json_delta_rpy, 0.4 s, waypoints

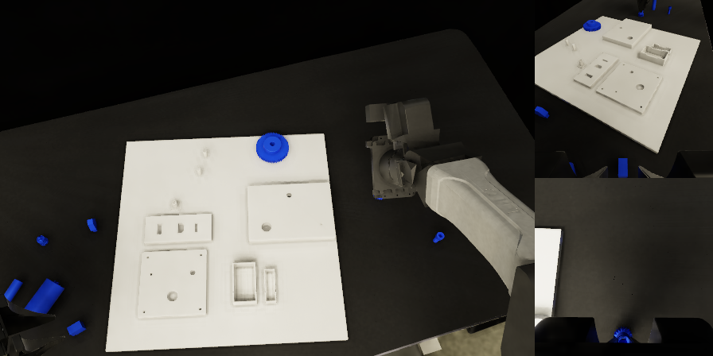R 413 -297 32, 47 -11 -88, -21 -98 1, 12. L 330 275 68, 24 -83 -50, -96 -28 0, 32. Camera 146 -5 777, 42 -12 -90, -29 -96 0

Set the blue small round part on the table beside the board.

{"right": {"position": {"x": 0.3, "y": -0.6, "z": -2.2}, "rotation": {"roll": 0.3, "pitch": -0.8, "yaw": -0.1}, "grip": 0.00}, "left": {"position": {"x": 1.1, "y": -0.1, "z": 1.1}, "rotation": {"roll": 0.1, "pitch": 0.4, "yaw": 0.0}}}
